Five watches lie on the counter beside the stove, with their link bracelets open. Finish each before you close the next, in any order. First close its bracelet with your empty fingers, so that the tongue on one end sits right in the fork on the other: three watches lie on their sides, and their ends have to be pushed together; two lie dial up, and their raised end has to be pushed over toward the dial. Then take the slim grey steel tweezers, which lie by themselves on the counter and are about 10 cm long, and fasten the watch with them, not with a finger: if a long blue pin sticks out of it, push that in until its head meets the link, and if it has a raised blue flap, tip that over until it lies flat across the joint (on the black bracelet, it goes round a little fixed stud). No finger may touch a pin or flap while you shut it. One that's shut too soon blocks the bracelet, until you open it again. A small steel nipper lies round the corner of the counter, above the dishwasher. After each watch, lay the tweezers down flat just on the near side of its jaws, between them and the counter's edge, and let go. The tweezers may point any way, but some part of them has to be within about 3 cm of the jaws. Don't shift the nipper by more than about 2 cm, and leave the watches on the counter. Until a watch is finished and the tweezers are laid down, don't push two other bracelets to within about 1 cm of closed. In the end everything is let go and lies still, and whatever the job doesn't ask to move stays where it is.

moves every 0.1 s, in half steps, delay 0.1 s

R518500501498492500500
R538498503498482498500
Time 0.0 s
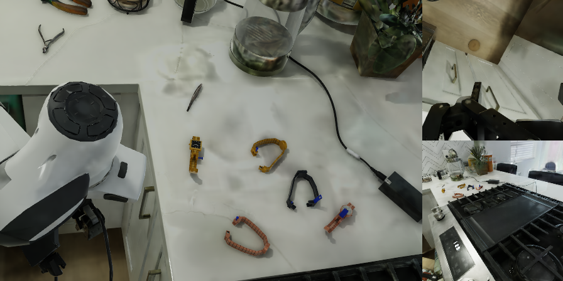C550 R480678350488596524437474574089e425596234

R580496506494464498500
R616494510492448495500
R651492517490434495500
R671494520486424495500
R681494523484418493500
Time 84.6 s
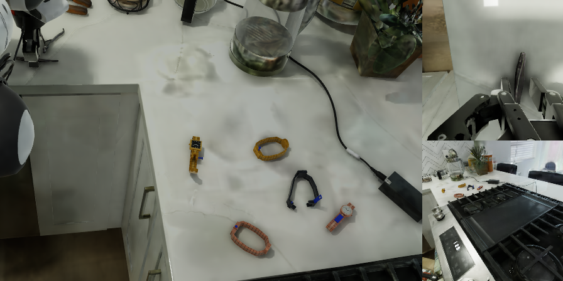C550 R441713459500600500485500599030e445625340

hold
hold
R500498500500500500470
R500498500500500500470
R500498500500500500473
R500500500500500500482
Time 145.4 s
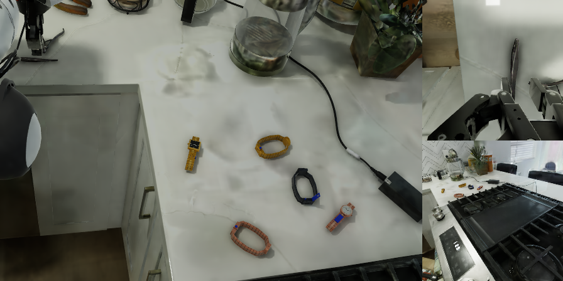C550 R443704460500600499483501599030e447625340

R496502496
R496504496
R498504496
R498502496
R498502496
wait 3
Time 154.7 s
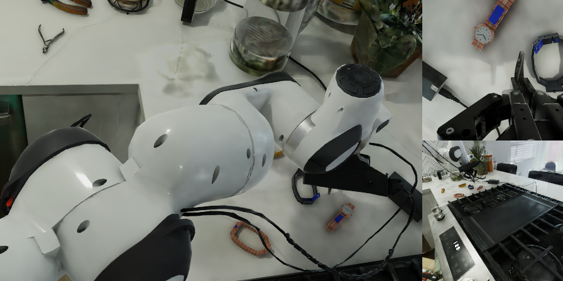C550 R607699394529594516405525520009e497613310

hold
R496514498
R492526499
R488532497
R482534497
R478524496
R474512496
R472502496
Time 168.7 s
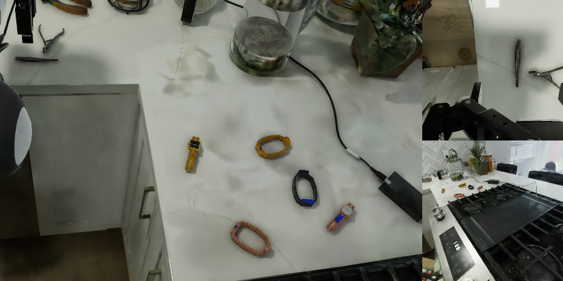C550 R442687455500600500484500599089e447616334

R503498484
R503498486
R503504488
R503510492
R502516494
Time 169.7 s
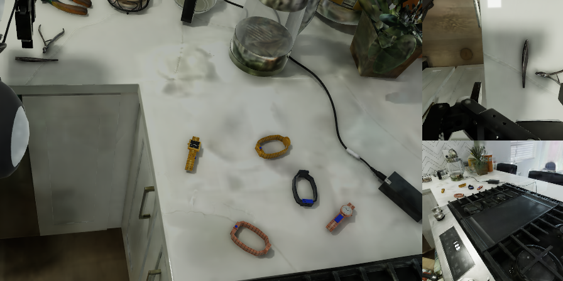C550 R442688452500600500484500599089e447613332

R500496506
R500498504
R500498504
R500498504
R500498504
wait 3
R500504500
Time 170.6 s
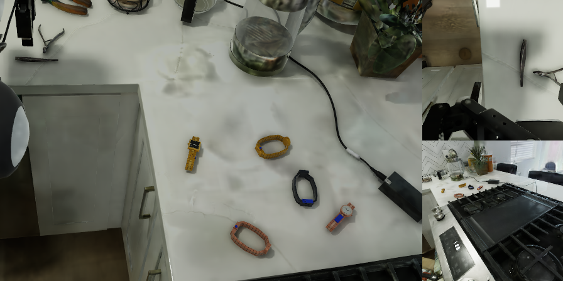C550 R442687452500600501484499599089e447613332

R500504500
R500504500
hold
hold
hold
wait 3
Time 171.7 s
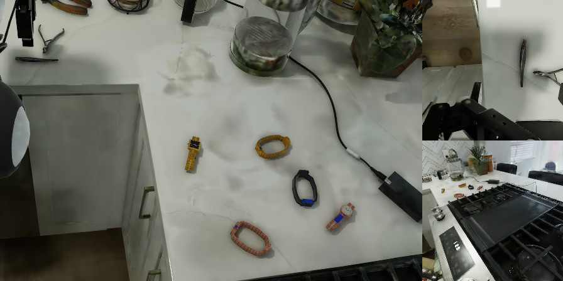C550 R442687453500600500484500599089e447614332

done
